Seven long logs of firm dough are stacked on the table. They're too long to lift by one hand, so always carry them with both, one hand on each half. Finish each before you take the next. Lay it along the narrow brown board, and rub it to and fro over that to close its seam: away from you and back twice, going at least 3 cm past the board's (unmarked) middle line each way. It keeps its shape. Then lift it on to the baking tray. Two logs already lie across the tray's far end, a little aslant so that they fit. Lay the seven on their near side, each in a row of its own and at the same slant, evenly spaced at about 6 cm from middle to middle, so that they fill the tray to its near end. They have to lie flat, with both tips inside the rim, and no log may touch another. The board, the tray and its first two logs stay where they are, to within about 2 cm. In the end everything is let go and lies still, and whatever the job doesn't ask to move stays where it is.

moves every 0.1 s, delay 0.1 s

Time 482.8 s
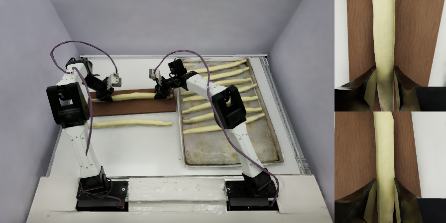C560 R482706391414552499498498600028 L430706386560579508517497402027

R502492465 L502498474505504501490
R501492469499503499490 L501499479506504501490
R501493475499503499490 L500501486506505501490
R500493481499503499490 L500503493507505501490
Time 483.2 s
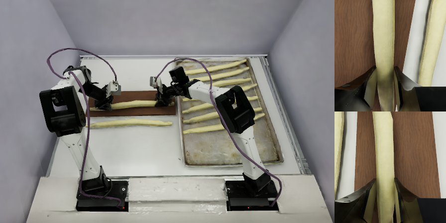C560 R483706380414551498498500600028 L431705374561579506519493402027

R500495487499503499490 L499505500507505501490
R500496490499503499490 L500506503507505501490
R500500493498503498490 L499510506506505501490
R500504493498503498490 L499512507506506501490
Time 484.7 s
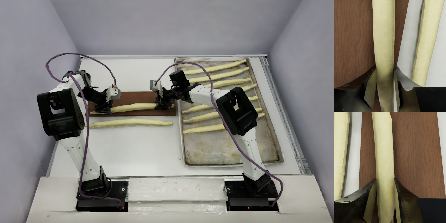C560 R483707377414551500498497600028 L431707371561579508519495402027

R501496495496502499490 L499502508505505501490
R501497495497501500490 L499504506504504501490
R501497496497500500490 L500504505503503501490
R502498496497500501490 L500504505503503500490
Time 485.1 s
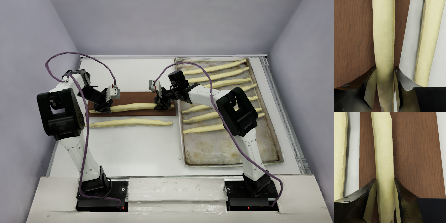C560 R482706377415553502501497600028 L431706372560579508517497402027

R501497496497499501490 L500504504502502500490
R501497496497499501490 L500503504
R501497496497499502490 L500503503
R501497496497499502490 L500502503
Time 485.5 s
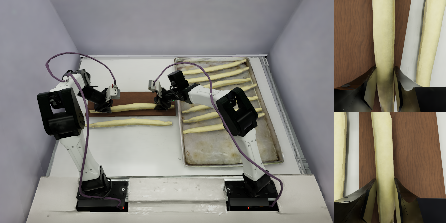C560 R483707377416554503502497600028 L431707372561579508516497401027

R501497496497499502490 L500502503
R500497497498498502490 L499502502
R500497498498498502490 L499501502
R499497497499498502490 L499501502
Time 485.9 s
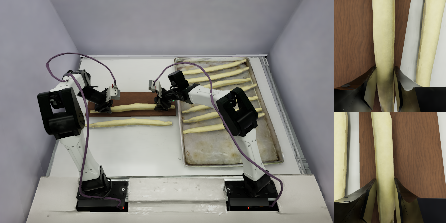C560 R483707376416554503502498600028 L431707372561579507515497401027

R499497497499498502490 L499501502
R498497496499498502490 L499501502
R498497497499498502490 L499501502
R498497497499498502490 L499501502
R498497497 L499501502
R498497498 L499501502
R498497499 L499500502
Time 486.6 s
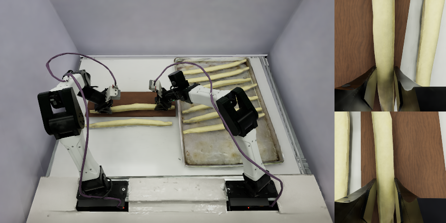C560 R483707376416553502503501600028 L431707372561579507514497401027

R499497501 L499500502
R499498502503498501490 L498500502
R499498503503498500490 L498500502
R498498503504499500490 L498500502
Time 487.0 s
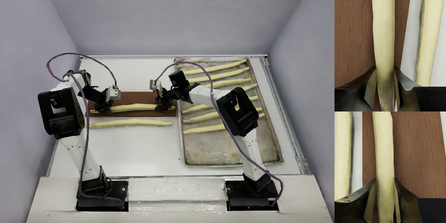C560 R483707375415553500502503600028 L431707372562579506513498401027

R498498503504499500490 L498500502
R497493500504499500490 L496499500501499501490
R496488497504500500490 L495497498
R496489493504502500490 L494498497501501501490
R495490488504504500490 L495497496501503501490
R493493490504504500490 L494497497501504502490
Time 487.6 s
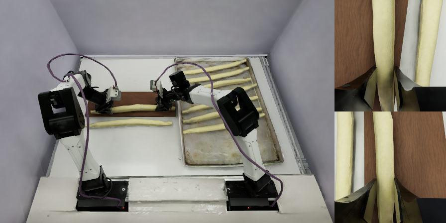C560 R484707374415553500503504600028 L432707371562578505512497401027

R491497494505503500490 L492498499501502502490
R491505500505502501490 L491502501
R491511501505502501490 L492506502
R491509503506501500490 L492505503
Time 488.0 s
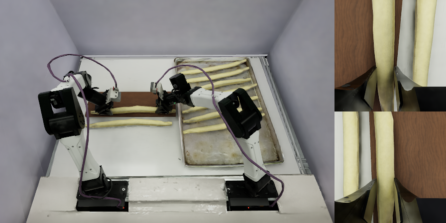C560 R484707371415553502505504600027 L432707370562578504510497400027

R492507504505501500490 L493503504
R491504512506502499490 L492501513502500501490
R490502521506502499490 L491498522
R490502536507502499490 L491498537503500502490
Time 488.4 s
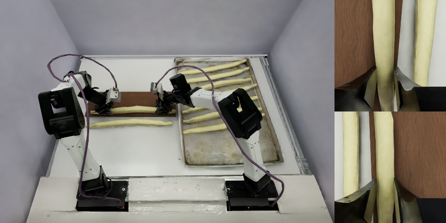C560 R484707371415553502505505600027 L432708370562578503509497400027

R489502550509502500490 L491497551505500502490
R491504554510501500490 L492497553506499502490
R494504549509500500490 L494497548505498502490
R495504541507500499490 L495497538503498501490
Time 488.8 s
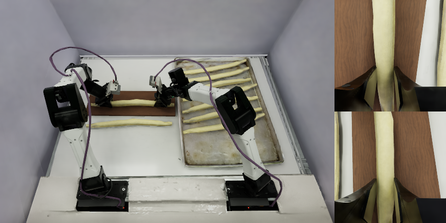C560 R482706382415553505507502600027 L430708383562578504507499400027

R496504535506500499490 L496498532502498501490
R496505527505500499490 L496498524
R496505521505499499490 L496498518
R496506520505499500490 L496498515501498502490
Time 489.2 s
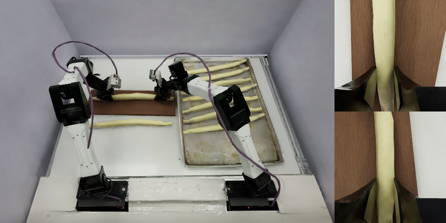C560 R482706391415553506507500600027 L430708391562578506507502400027

R496509517505499500490 L496501512501498502490
R496512513505499500490 L496504509501498502490
R497512511505500500490 L496504507
R497507511505500500490 L496501507
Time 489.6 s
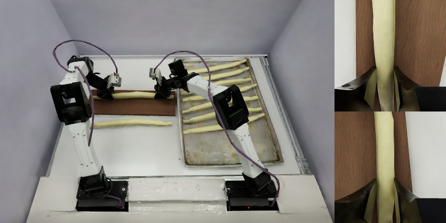C560 R482705393415553506507500600027 L430708393562578506508502400027

R497503510505500500490 L496499507
R497503510505500500490 L496499507
R496503510505500500490 L496499507
R497503510505500500490 L496499507
R497503511505500500490 L496499507
R497503511505500500490 L496499507
R496504510505500500490 L496499507
